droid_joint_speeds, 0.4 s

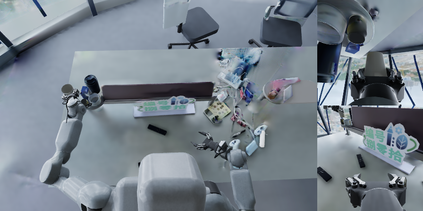R joints 78 -51 -119 115 21 -20 -54, 364 -277 173, 56 59 -57, 72 -69 0, 89. L joints 22 -37 7 -74 102 -23 41, 696 576 258, 73 45 -51, -52 85 -1, 68. Camera 17 -2 1394, 44 -3 -90, -4 -100 1

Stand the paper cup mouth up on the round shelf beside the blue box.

[0.00, 0.00, 0.00, 0.00, 0.00, 0.00, 0.00, 0.00, 0.02, -0.16, 0.06, -0.04, 0.06, 0.08, 0.17, 0.38]
